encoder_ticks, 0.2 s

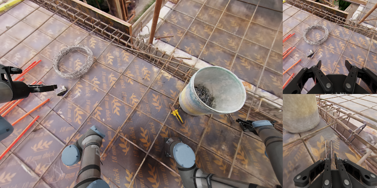R joints -163 -121 -104 -50 129 -98, 198 -888 46, 58 24 -78, 39 -92 0, 16. L joints -46 -53 -111 -85 70 42, 376 397 426, 48 -1 -88, -3 -100 0, 87. Camera 178 -109 886, 30 2 -95, -1 -100 -3
188,671,863,1485,3511,931,16,1530,1443,785,1078,2843,2531,87

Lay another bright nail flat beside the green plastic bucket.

185,668,860,1487,3510,930,15,1530,1443,785,1078,2843,2531,88
